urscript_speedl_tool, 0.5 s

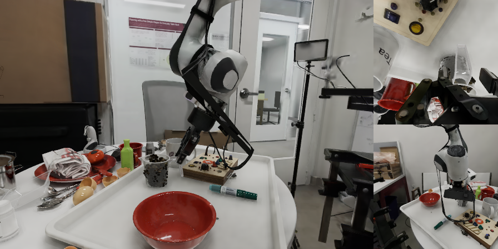R -21 216 604, -48 88 -1, 4 1 -100, 51. Camera 306, 0 18 98, 100 -2 0

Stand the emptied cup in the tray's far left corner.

speedl(in_tool([0.001, -0.001, 0.001, 0.00, 0.00, 0.00]), a=5)
rq_move(97)
